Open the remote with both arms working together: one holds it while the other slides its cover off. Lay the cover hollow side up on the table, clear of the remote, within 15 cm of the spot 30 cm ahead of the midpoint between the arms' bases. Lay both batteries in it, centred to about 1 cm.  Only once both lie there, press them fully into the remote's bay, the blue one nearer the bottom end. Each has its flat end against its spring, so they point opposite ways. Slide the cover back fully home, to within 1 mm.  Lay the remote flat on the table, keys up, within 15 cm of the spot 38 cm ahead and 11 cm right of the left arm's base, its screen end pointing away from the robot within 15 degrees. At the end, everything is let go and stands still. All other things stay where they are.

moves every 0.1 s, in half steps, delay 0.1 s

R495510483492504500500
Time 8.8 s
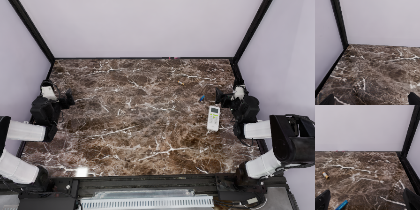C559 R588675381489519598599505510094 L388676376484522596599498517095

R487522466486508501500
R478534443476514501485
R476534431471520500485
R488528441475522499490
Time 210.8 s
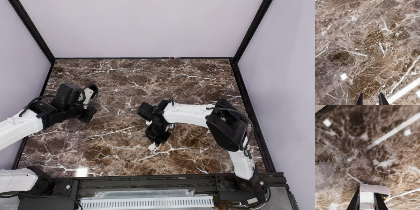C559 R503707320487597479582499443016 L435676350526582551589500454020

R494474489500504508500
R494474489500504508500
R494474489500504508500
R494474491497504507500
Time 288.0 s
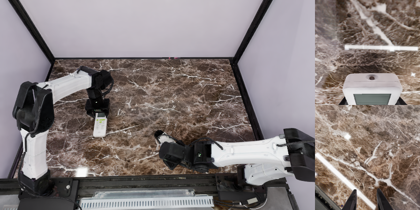C559 R514690308464584540574500567024 L434702355498597476600504507054

L471540520510512498490
L476526515506508501490
L478514513504506501490
L478504511502504502490
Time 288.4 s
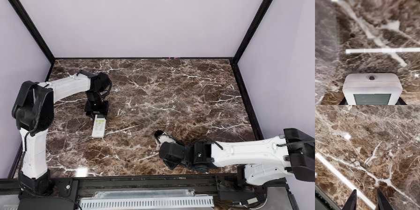C559 R514690308464584540574500567024 L433707356498598479600503504054

L475504509
L475504509
L477504509
L479504506
L481504506
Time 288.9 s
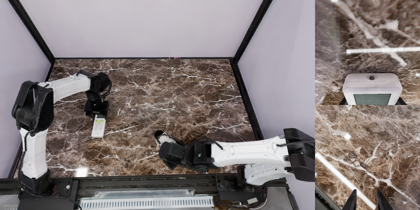C559 R514690308464584540574500567024 L433707355498598479600502502054

L481504506503500504523
L483504505503498504523
L483504505503498504519
L494496501
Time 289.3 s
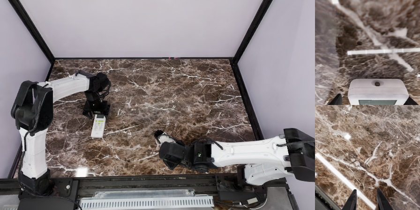C559 R514690308464584540574500567024 L431708357497598480600503502076

L502494498
L501494496
L502494498
L502496498
L500486500
L500476500
L500468500
L500458500
L500438500
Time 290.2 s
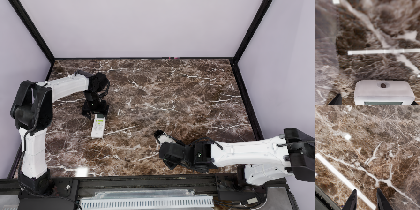C559 R514690308463584540574500567024 L430708356496598479600505502076

L505424505
L507418507
L507420505505498495500
L506428501
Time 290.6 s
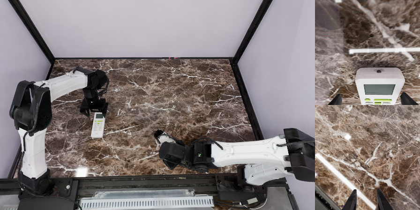C559 R514690308463584540574500567024 L430701357495598479600505502076

L506436499
L506442501
L509444502
L509446502
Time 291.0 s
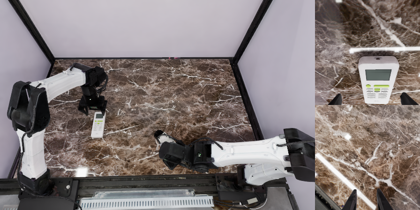C559 R514690308463584540574500567024 L429697357495598478600506502076

L509444502503498495500
L509446502505498495500
L509452502505498495500
L508460500505498495500
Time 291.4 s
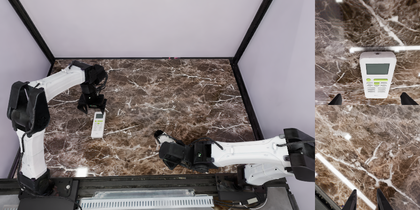C559 R514690308463584540574500567024 L429695357495597478600506502076

L509464502505498495500
L509464504505498495500
L509464504505498495500
L509468504505500495500
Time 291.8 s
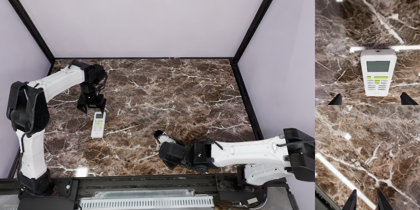C559 R514690308464584540574500567024 L429693357495598479600506502076

L508478500
L505492497
L504502497
L504506497
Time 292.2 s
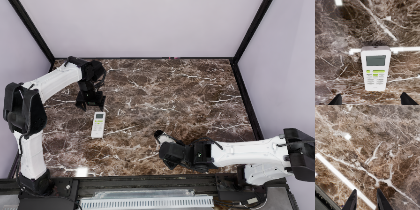C559 R514690308464584540574500567024 L430689357496598481600505502076

L504506499
L504506499
L504506499
L502506500
L502506500
L500506502
L500506500
L500506502
L500506502
L500506502
L500506502
L500506502
L500504500
L500504502
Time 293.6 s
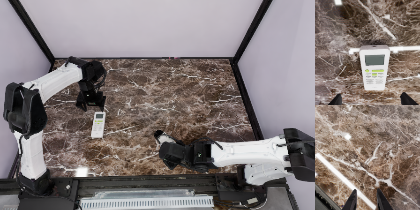C559 R514690308463584540574500567024 L430689357496598480600504502076

hold
hold
hold
hold
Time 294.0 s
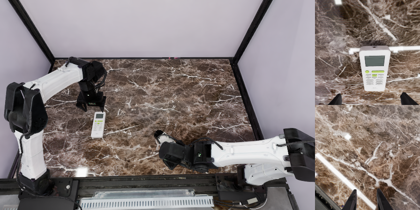C559 R514690308463584540574500567024 L430690357496598480600504502076

done
